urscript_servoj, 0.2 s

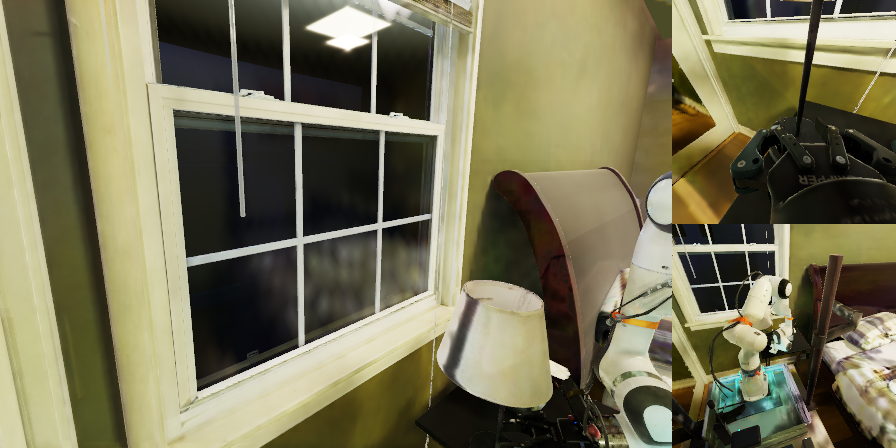R joints -49 41 2 -139 105 109 -2, 437 -149 71, 85 43 -31, 45 -89 0, 54. Camera 218 551 684, 74 -65 -20, -66 -75 1
servoj([-0.8603, 0.7204, 0.0417, -2.4325, 1.8396, 1.9076, -0.0293])
rq_move(90)

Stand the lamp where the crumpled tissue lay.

servoj([-0.8959, 0.6457, -0.0210, -2.4956, 1.7397, 1.9009, -0.0009])
rq_move(18)
